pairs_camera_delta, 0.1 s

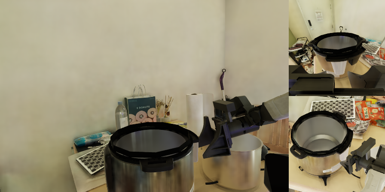R 196 186 540, -96 28 -1, -3 -8 100, 74. Camera 434, -6 -99 -13

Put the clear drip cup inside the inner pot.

position x=-12 y=-8 z=+7 rotation rx=+1.6 ry=-0.2 rz=+0.7 grip=-1
